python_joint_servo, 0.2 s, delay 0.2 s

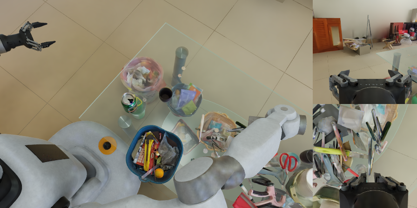R joints -132 -60 40 44 29 27 -48, 650 -570 89, 18 -31 -93, 90 44 3, 19. L joints 87 -59 -84 -111 -26 34 62, 421 446 165, 89 -37 -27, -39 -92 0, 102. Camera 260 -276 1001, 22 18 -96, 63 -78 0
right.servo_j([-2.298, -1.039, 0.697, 0.771, 0.497, 0.472, -0.843])
right.gripper.move(0.019)
left.servo_j([1.523, -1.034, -1.473, -1.935, -0.450, 0.593, 1.077])
left.gripper.move(0.102)

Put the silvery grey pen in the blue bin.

right.servo_j([-2.450, -1.046, 0.722, 0.611, 0.518, 0.512, -0.813])
